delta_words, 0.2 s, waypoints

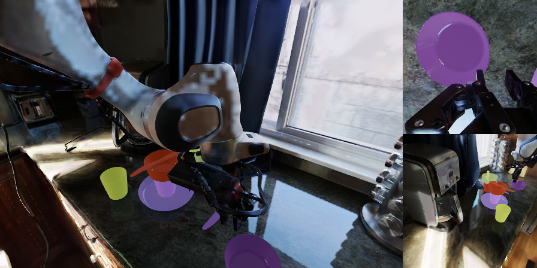R 69 391 308, 15 98 -14, -76 21 62, 32. Camera 487, 0 47 88, 100 0 0

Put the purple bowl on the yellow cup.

R left 4 up 1 near 13 cw 1 tipright 1 close 1
